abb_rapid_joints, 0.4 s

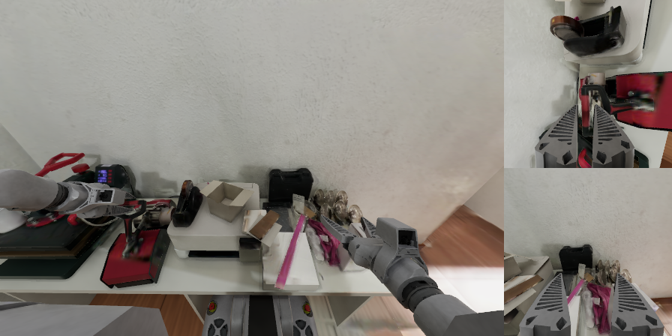R joints -143 5 8 -167 5 -25 6, 214 -262 287, 93 -2 -37, -3 -100 -3, 119. L joints 145 63 -68 -127 10 16 -47, 299 512 267, 63 6 -77, -77 -7 -63, 37. Base. Camera -114 25 702, 84 2 -55, 1 -100 -1
T_ROB_R: MoveAbsJ [-143.3,5.3,7.8,-166.7,5.5,-25.1,5.6], vmax, fine, tool0;
T_ROB_R: g_MoveTo 118.7;
T_ROB_L: MoveAbsJ [145.1,62.6,-67.5,-126.7,9.8,16.2,-47.2], vmax, fine, tool0;
T_ROB_L: g_MoveTo 37.0;
Set_base [0.0,0.0,0.0];

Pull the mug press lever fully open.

T_ROB_L: MoveAbsJ [144.9,63.9,-66.1,-125.7,10.3,17.0,-45.7], vmax, fine, tool0;
T_ROB_L: g_MoveTo 31.5;
Set_base [-0.3,0.3,0.0];
